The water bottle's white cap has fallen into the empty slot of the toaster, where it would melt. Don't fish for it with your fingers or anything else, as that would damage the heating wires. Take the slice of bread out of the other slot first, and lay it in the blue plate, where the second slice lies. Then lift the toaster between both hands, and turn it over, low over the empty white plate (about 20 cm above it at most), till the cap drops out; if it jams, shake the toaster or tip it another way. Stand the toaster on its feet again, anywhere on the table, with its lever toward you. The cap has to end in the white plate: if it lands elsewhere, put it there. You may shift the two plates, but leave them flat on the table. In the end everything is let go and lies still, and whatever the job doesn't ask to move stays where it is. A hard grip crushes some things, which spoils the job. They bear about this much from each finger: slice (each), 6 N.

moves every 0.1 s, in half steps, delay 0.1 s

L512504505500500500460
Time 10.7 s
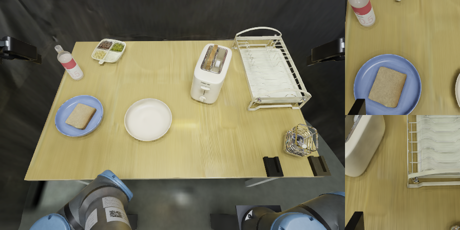C562 R590582329498587549600501503087 L410581329500587550600500500087

L525506511498502500460
L552514525496504500460
L568520536494506500469
L601526550494508500483
L618532557492510502494
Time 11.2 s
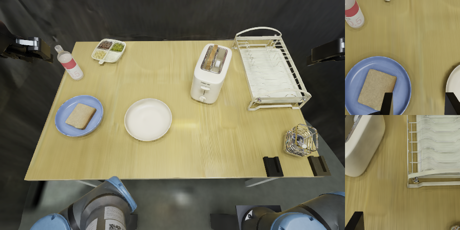C562 R590582329498587549600501503087 L420583334501588548600500498042

L632536562490510503500
L630536564490510503500
L630534564490510501500
L632534566492512500500
L632534566492512500500
